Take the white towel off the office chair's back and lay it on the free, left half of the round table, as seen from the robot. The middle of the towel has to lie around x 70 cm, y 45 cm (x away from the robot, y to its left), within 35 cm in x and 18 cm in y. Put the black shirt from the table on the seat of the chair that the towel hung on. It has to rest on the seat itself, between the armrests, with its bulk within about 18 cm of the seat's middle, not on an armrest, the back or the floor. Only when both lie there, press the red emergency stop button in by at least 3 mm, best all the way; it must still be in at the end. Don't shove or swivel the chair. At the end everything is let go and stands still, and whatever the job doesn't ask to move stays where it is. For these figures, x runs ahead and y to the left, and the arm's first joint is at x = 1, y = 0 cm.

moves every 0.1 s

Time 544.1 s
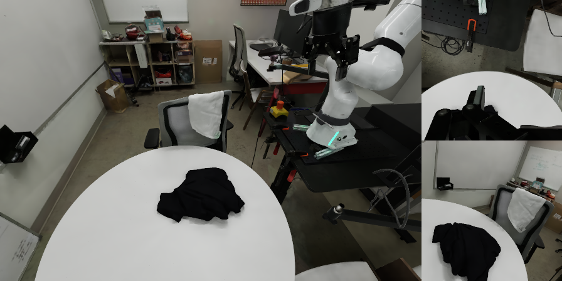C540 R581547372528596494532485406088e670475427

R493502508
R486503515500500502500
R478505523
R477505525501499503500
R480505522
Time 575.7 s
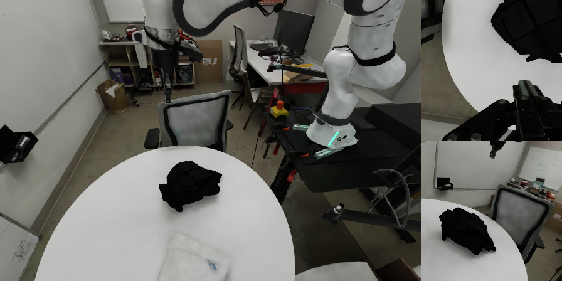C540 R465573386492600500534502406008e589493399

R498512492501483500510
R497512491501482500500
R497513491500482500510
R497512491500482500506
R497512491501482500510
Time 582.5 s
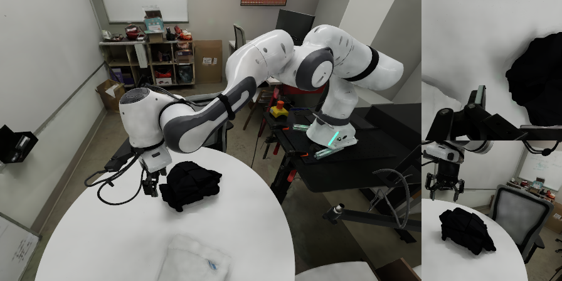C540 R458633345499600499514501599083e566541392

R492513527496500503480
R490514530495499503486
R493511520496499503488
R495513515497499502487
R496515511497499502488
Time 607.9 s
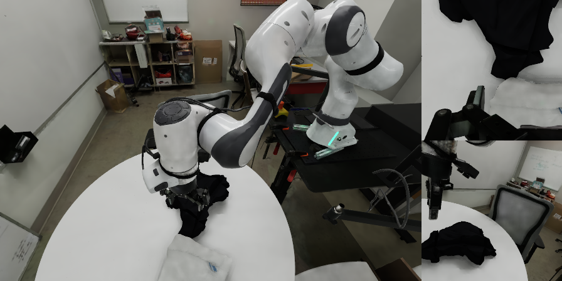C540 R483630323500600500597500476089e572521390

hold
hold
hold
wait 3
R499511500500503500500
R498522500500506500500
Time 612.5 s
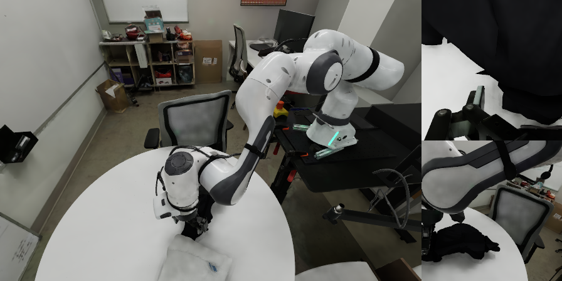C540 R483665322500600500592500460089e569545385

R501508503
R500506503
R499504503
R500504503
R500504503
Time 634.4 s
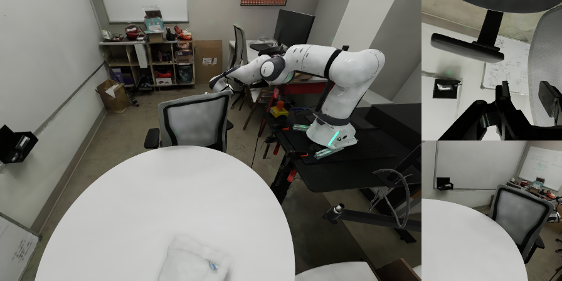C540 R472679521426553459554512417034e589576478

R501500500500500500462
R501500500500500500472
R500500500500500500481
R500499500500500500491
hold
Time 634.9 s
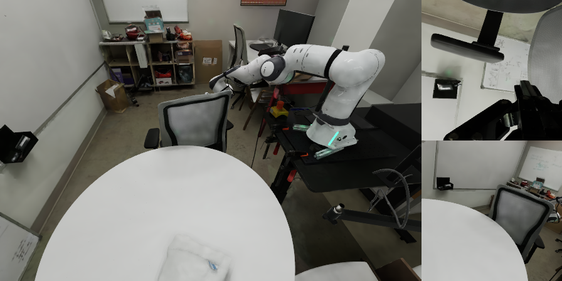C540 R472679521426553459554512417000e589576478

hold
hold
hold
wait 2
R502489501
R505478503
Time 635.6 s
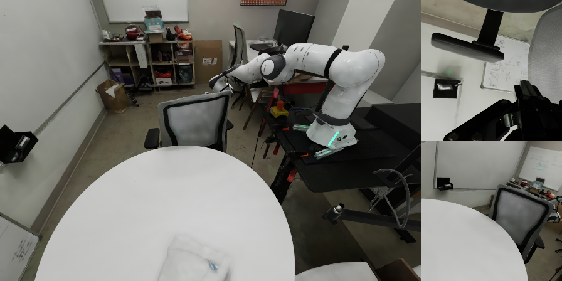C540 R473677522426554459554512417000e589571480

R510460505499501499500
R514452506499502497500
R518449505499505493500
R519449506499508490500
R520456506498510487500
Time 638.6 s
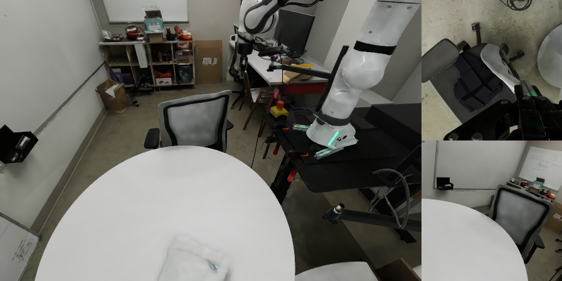C540 R547592496501600493488493401000e629472433

R519501487501503496500
R524504487500505495500
R531505481500506495500
R520501487501504497500
R522502492501504497500
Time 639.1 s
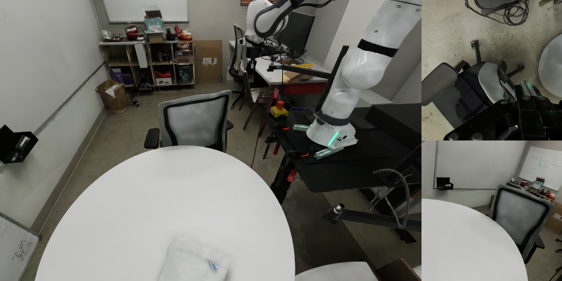C540 R558594488507600493479495402000e638470429

R527503494501506496500
R536504491501507496500
R524500493501505498500
R523501496501505498500
R528503499501506497500
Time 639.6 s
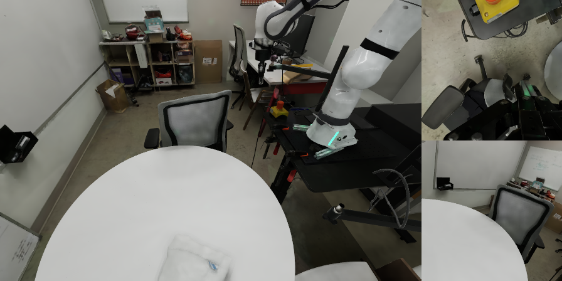C540 R573596485512599493469497405000e646470425

R537503498501507496500
R524500498501505498500
R522503499501504498500e516502496
R527509499501505498500e515502497
R536511499501506498500
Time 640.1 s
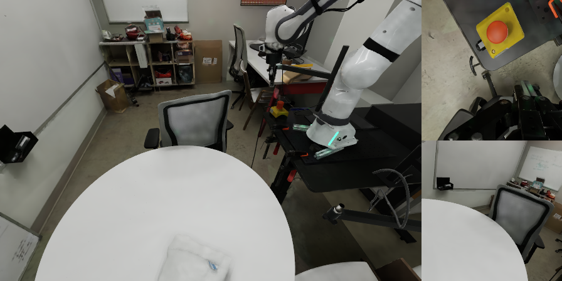C540 R588599483515598492459499409000e653471421

R523505499501504499500
R520509501501502499500
R520513501501502499500
R524516502501503499500
R518511501
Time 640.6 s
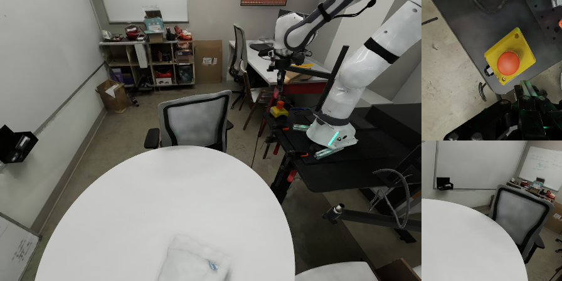C540 R600605483517598492455500411000e657471418

R510505502
R508505502
R507506502
R507507502
R506506503
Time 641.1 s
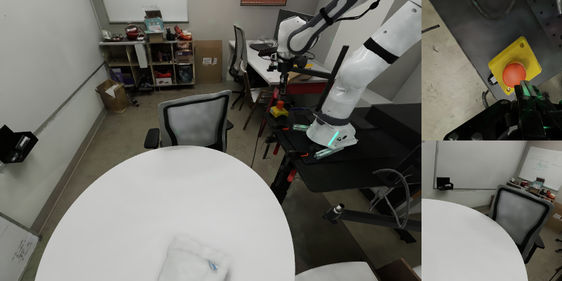C540 R604608483517598492455501411000e657471418

R505506503
R505506503
R505506502
R505505503
R503502503
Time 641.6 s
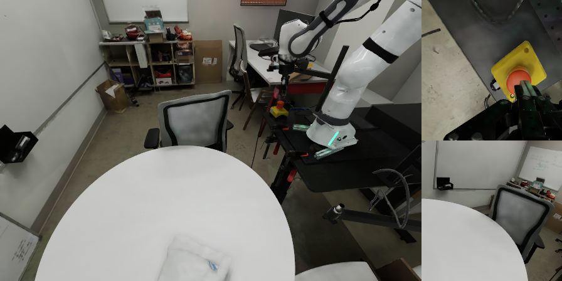C540 R606611483517598492455501411000e656471419

R501500502
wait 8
R499504500
R498507500
R497510499
R497509499500501499500
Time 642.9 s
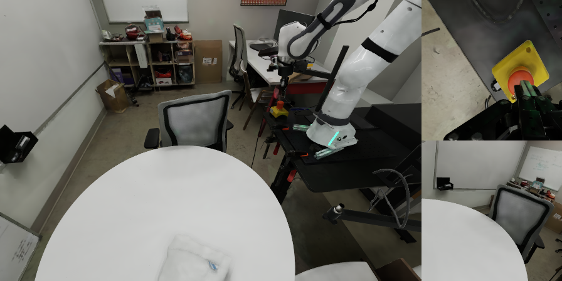C540 R606613483517598492454501411000e654471421

R498508499
R498508499
R497509499
R497509498
R497508499
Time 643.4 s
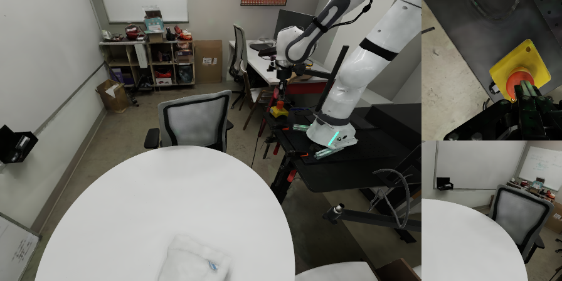C540 R605617483518598492454502411000e650470424

R498507499
R498505499
R499504499
R499504499
R499504500
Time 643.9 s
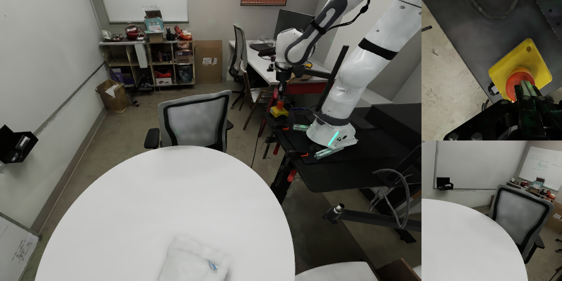C540 R605619482518598492454502411000e648470426

R499504500
R499503500
R499503500
R499504500
R499505499
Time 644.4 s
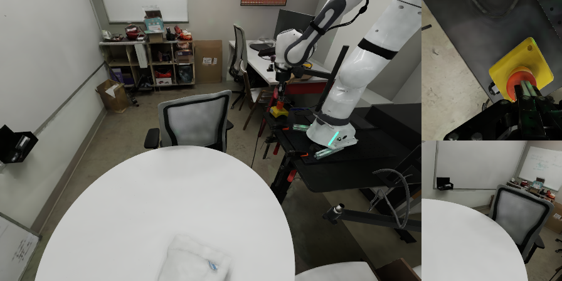C540 R605620483518598492454502411000e646470427

R500506499
R500507498
R500508498
R500508498
R500508498
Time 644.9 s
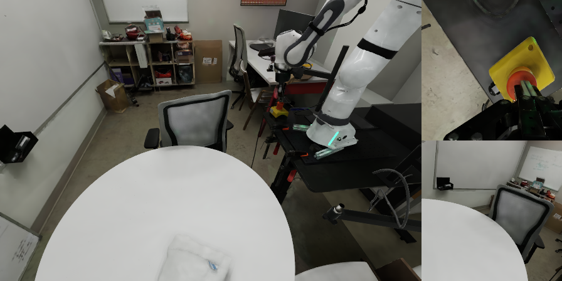C540 R605621483518598493454502411000e645470428

R500507498
R500508498
R500509498
R500500500
R500500500
hold
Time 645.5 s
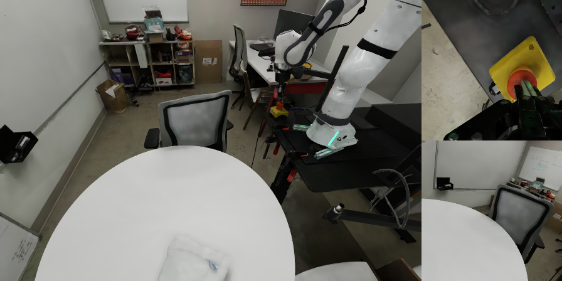C540 R605621483518598492454502411000e646470427

hold
R499492500500500500514
R499484500500500500505
R497473498500500500515
R494470496500500500507
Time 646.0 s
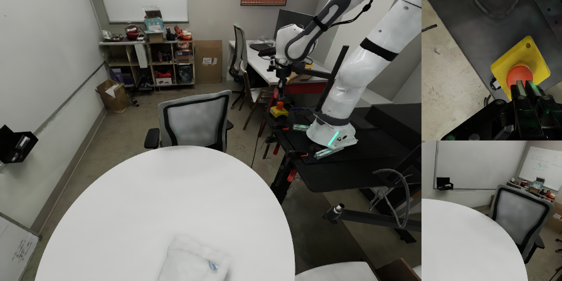C540 R604614483518598493454502411013e651471423

R490471495500500500534
R489474495500500500525
R488475495499500500540
R487475494499500500538
R486474494500500500540
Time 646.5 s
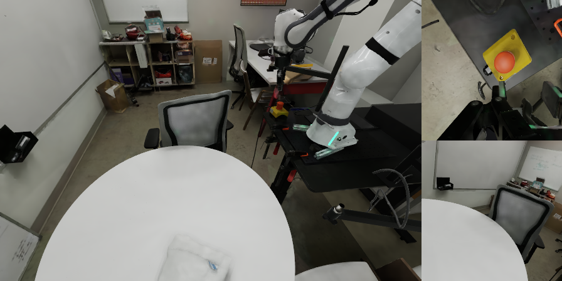C540 R598600481518598493454502411050e660472416

R486475494500501500540
R492486496500501500534
R498496498499500500525
R501503499499500500515
R500501500500500501506
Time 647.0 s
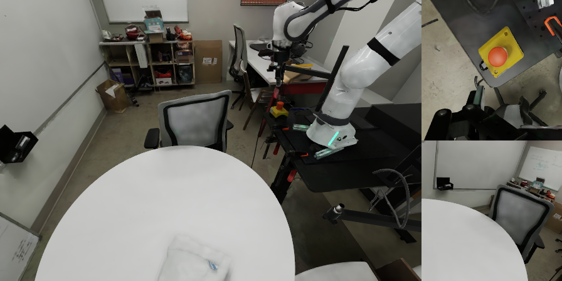C540 R595595480518598493454502411089e662473414

hold
hold
hold
hold
hold
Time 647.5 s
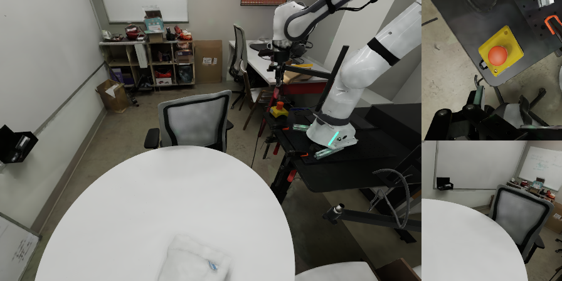C540 R595595480518598493454502411088e662473414

hold
hold
hold
hold
hold
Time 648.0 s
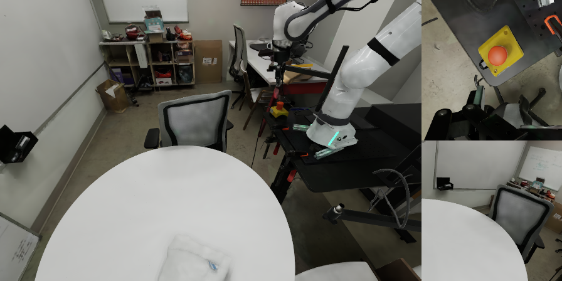C540 R595595480518598493454502411088e662473414

hold
hold
hold
hold
hold
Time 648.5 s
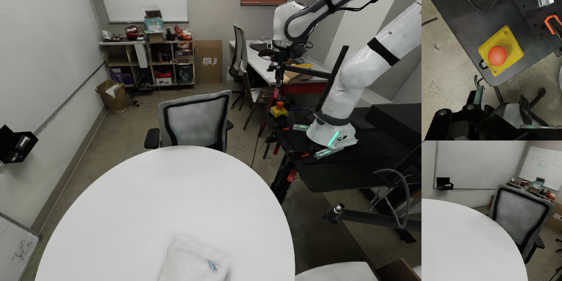C540 R595595480518598493454502411088e662473414

done
